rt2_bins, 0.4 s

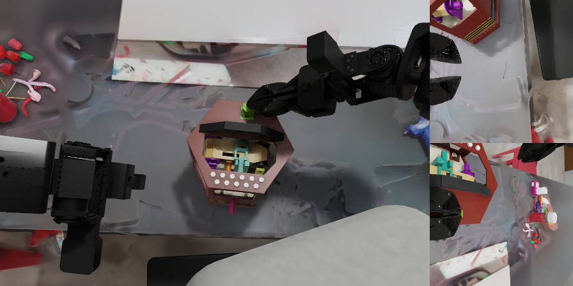R 447 -32 249, 13 76 -63, 99 -16 0, 0. L 310 214 224, 20 -5 -98, 17 99 -1, 18. Camera 151 56 914, 31 -2 -95, -5 -100 0

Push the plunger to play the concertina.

0 128 128 131 128 128 128 255 128 128 128 128 128 128 206
